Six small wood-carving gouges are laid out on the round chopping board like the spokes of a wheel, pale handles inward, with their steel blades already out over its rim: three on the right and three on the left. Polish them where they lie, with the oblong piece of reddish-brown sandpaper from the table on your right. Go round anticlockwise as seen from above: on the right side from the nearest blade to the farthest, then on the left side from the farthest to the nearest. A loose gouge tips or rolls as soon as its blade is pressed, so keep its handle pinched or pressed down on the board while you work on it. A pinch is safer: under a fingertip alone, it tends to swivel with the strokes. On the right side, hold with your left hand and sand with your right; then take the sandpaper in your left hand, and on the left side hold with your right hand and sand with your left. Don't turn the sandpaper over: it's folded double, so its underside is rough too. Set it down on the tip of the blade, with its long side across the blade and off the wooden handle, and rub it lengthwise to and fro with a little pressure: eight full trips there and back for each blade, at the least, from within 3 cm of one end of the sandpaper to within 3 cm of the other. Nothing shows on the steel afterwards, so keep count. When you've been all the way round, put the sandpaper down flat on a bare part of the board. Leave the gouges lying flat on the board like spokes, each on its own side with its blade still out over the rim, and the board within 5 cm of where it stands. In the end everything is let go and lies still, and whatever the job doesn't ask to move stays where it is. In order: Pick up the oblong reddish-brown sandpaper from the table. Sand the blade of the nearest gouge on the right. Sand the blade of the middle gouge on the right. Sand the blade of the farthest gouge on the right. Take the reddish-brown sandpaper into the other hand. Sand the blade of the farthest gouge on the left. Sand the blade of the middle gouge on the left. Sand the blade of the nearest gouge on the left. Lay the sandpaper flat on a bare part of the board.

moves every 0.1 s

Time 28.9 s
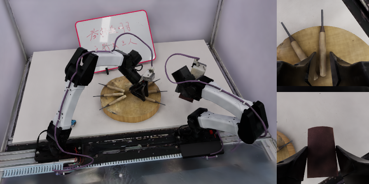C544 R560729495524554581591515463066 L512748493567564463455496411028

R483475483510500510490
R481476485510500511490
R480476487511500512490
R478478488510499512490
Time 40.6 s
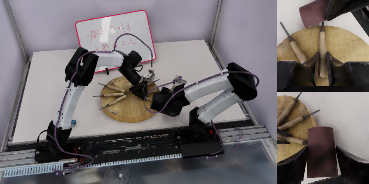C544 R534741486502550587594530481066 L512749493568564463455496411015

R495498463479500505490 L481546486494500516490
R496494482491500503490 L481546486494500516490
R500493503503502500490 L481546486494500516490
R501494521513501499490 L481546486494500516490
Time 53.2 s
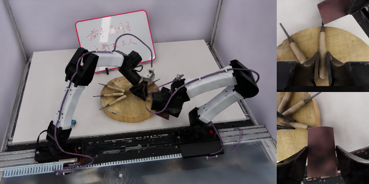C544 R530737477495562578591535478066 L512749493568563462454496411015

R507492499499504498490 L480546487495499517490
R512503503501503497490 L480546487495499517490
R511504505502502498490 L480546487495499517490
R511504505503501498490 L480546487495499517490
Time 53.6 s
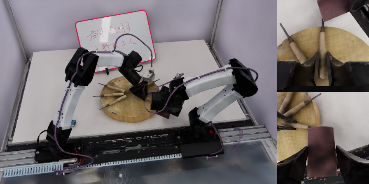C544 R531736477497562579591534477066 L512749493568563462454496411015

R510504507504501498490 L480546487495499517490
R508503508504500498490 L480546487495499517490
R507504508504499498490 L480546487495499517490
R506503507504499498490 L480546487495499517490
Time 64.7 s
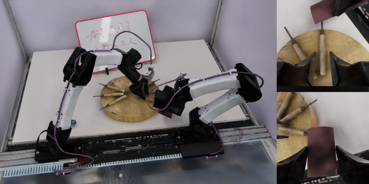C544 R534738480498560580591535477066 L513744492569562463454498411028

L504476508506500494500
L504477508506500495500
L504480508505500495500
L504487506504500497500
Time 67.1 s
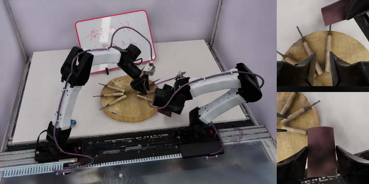C544 R534735481497560580592533479066 L514741497572563473465500406028

R493477520504483497490 L500496521497470504500
R489476528508478499490 L503488522499470502500
R487479533512476500490 L505483522501472500500
R487485535514474499490 L505485521502472499500
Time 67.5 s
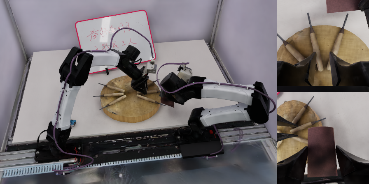C544 R536728490489553584593536489066 L514743502573567489490495401028

R486486535516473499490 L505488516502478497500
R483484536517473499490 L505490511501484495500
R483481536518474501490 L505487508502490495500
R483479535518475502490 L505484506503494495500
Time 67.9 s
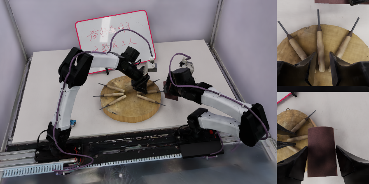C544 R540728501483545588595532502066 L514745504574567498504493400028

R482479527516478503490 L504483505504496496500
R484482521512483502490 L503484503504497497500
R485485516509488502490 L502484502504497497500
R490488514506492503490 L502485502504497497500
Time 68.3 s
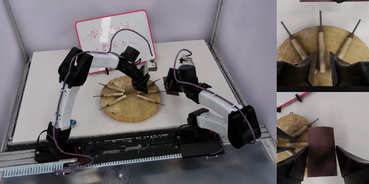C544 R540727507477540588595530511066 L514744505575567500506494400028

R495489513505496503490 L502485501503498497500
R496488512505497504490 L503488501503499497500
R494487511506497504490 L503494500
R494486511506497504490
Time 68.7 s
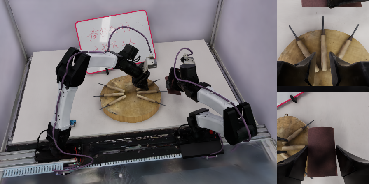C544 R543729509480542589596529508066 L515740506577564504507497400028

R495486512506497504490 L500504498
R496486512505497504490 L499504499
R494485510506496504490 L499503500
R490483508507495504490 L499503500
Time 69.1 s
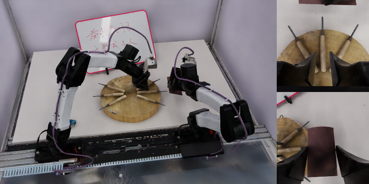C544 R545730511484544588596528504066 L516740506577564503507497400028

R487480507508494504490 L499503500
R487481507507494504490 L499503500
R488481507507494504490 L499503500
R488481507507494505490 L499503499
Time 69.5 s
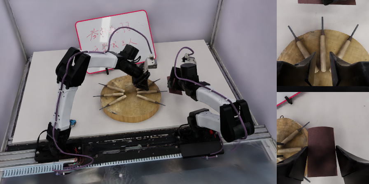C544 R545730511483543589596528505066 L516740506577564503507497400028

R488482506507495504490 L499503500
R491484505506496504490 L499503500
R494488504504498502490 L499503500
R498492503 L499503500
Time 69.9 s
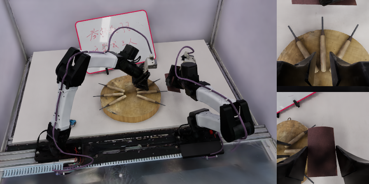C544 R542726512478538590595531510066 L516740506577564503507497400028

R499496501 L499503499
L499503499
R501502499 L499503499
R501503499 L499503499
R501503499 L499503500
R501503499 L499503500
R501502499 L499502500
R501502499 L500502499
R501502499 L500502499
R501503499 L500502499
R500502499 L499502500
R500502499 L499502500
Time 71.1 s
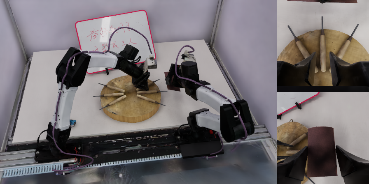C544 R542725513478537590594531511066 L515741506577564503507497400028

hold
hold
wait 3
L500505500
L500509500
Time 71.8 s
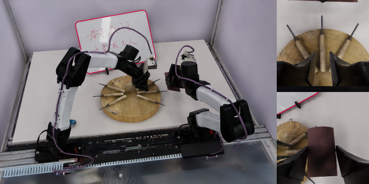C544 R542725512478538590595531510066 L515741505576565503507496400028

L500513500500499500500
L501512502
L503507504
L504504507503499498500
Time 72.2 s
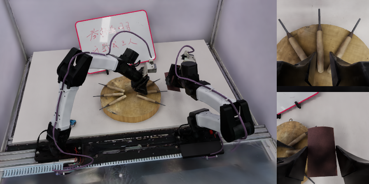C544 R542725512478538590595531510066 L514746504575566501507494400028

L504503506503499498500
L504504506502499498500
L503504505502499498500
L504502506503499498500
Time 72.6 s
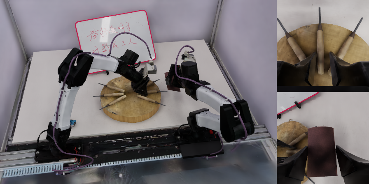C544 R542725512478538590595531510066 L514748504575566501507494400028

L504500505503499498500
L504498505503499498500
L503497506503499498500
L503497506502499498500
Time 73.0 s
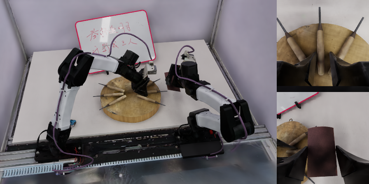C544 R542725512478538590595531510066 L514748504575566502507495400028

L503497506502499498500
L502498504
L502498503
L501499502
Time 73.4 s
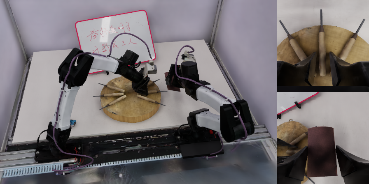C544 R542725512478538590595531510066 L515748505576565503507496400028

hold
hold
hold
hold
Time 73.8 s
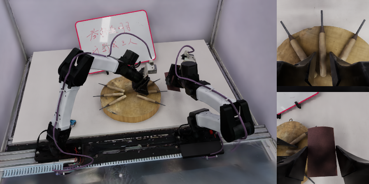C544 R542725512478538590595531510066 L515748505577564503507497400028

L499501500500500501490
L500502499500500501490
L498505498499500501492
L497507497498499502500
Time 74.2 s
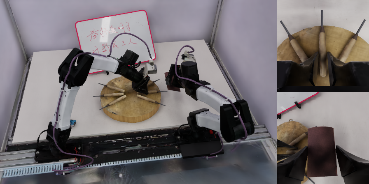C544 R542725512478538590595531510066 L515748505576565503507496400018

L496510497498499503500
L496510496498500503500
L496508497498500503500
L496508497498500503500
L496508497498500503500
L496508497498500503500
L496508497498500503500
L496508497498500503500
L496508497498500503500
L496508497498499503500
L496508497498499503500
L494512495497499504500
L492517493495499506500
L487529487492499509500
L482540481490499513500
L482540481490499513500
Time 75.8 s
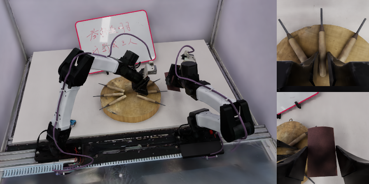C544 R542725512478538590595531510066 L515749505576565503507496400018

R497510496497500500490 L480545477488499514482
R495517493494500500490 L477549473486499515482
R494521491492500500490 L476552470485499516486
R496525490491501500490 L476552470485499516486
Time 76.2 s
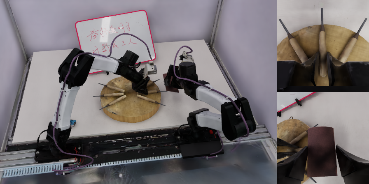C544 R540727512477540589594531511066 L515749506576565503508497400015

R499525489492502500490 L476552470485499516486
R500525489492502499490 L476552470485499516490
R501526488492502499490 L476552470485499516490
R503527489492502498490 L476552470485499516490
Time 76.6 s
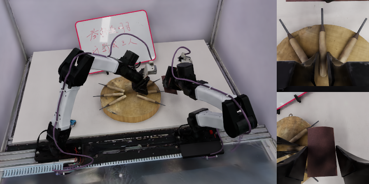C544 R539729511477543587594533509066 L515749506576565503508497400015

R503527488492502498490 L476552470485499516490
R504528488492501498490 L476552470485499516490
R503529487491501498490 L476552470485499516490
R504528488492501498490 L476552470485499516490
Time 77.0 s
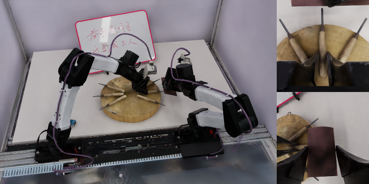C544 R538731510477545586594533508066 L515749506576565503508497400015

R504525489493501498490 L476552470485499516490
R504523490494501498490 L476552470485499516490
R504521491494501497490 L476552470485499516490
R504520491494501497490 L476552470485499516490
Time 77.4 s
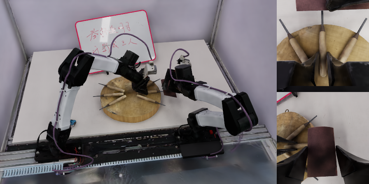C544 R538733509478547585594533507066 L515749506576565503508497400015

R505519491495501498490 L476552470485499516490
R505516492496501498490 L476552470485499516490
R504511495497500499490 L476552470485499516490
R502503498 L476552470485499516490
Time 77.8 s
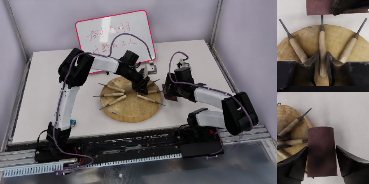C544 R539738507479552583595531505066 L515749506576565503508497400015

L476552470485499516490
R498498500 L476552470485499516490
L476552470485499516490
L476552470485499516490
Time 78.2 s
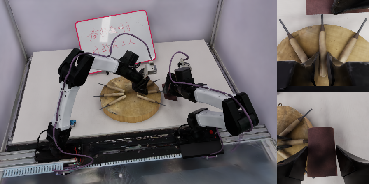C544 R539738507479551583595531505066 L515749506576565503508497400015

L476552470485499516490
R494500499501499501490 L476552470485499516490
R490499498503499502490 L476552470485499516490
R492505494501499501490 L476552470485499516490
R497510493499500500490 L476552470485499516490
R500504500501501500490 L476552470485499516490
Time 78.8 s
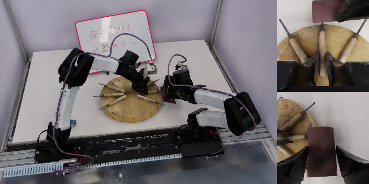C544 R537740504476552582595531508066 L515749506576565503508497400015

R499500504503500500490 L476552470485499516490
R497496519507499501490 L476552470484499516490
R495491534512498501490 L476552470485499516490
R493487543515497502490 L476552470485499516490
